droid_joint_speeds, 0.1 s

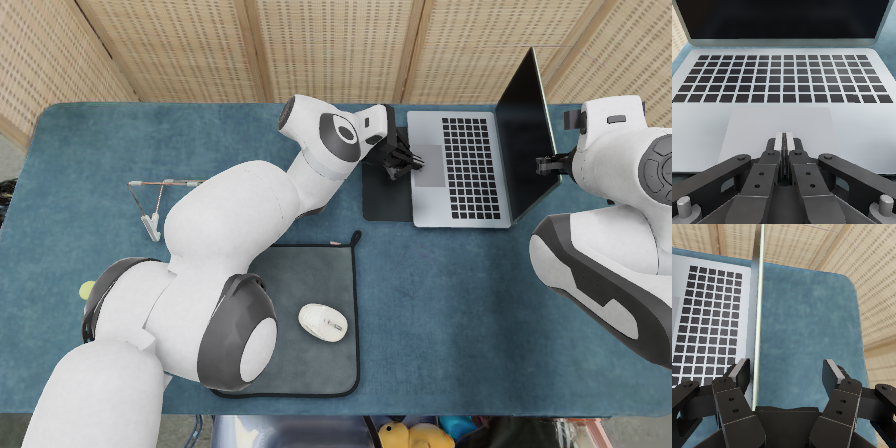R joints -17 9 0 -131 -30 174 -38, 626 -410 225, 52 -22 -83, 2 -96 26, 61. L joints -13 70 -15 -60 -58 134 67, 721 -183 32, 4 -83 -56, -100 -5 0, 1. Camera 249 -10 845, 36 0 -93, 4 -100 2

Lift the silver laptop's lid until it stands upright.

[-0.56, 0.09, 0.53, 0.11, 0.86, -0.14, -0.86, 0.28, 0.00, 0.00, 0.00, 0.00, 0.00, 0.00, 0.00, 0.99]
